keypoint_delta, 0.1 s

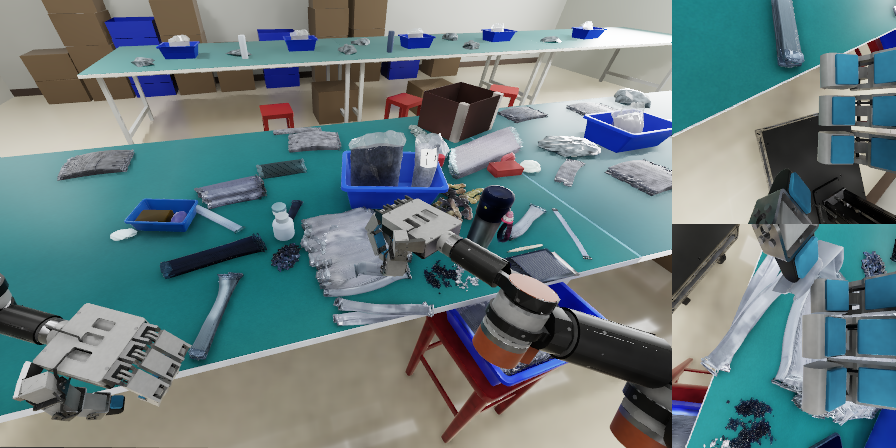R 110 493 432, -3 100 -5, 1 -5 -100, 0, tips -97 -74 129, -84 -87 117, -50 -87 91, -26 -103 87. L -348 574 185, 3 100 4, 95 -4 31, 18, tips -99 70 133, -89 98 124, -63 114 123, -35 125 114. Base. Head 0 41. Camera 655, 0 66 75, 100 -1 0

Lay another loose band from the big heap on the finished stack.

R510500500500500501500500501t500500500i499499501m500500500r500500500 L500500500505500501496500499t500500500i500499499m500499500r500499499
